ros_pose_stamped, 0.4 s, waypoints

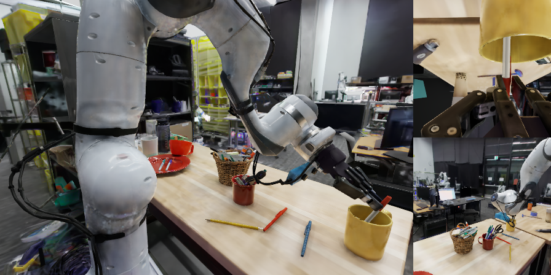R 478 -338 141, -5 -83 -56, 100 -6 -1, 12. Camera -101 -386 409, 65 72 -24, 75 -67 0
pose: {position: {x: 0.4776, y: -0.3376, z: 0.1410}, orientation: {x: 0.641, y: 0.608, z: -0.343, w: 0.320}}
gripper: {position: 0.0120}

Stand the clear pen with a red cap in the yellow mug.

pose: {position: {x: 0.4761, y: -0.3319, z: 0.1362}, orientation: {x: 0.638, y: 0.617, z: -0.331, w: 0.319}}
gripper: {position: 0.0000}
